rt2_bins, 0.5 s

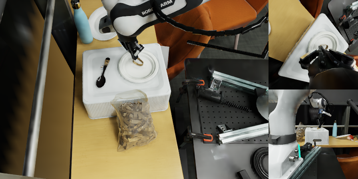R 602 -153 190, -23 10 -97, -74 63 24, 6. Camera 568 359 879, 3 -45 -89, -100 -6 -1

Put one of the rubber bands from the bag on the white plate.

0 128 128 128 128 128 128 194
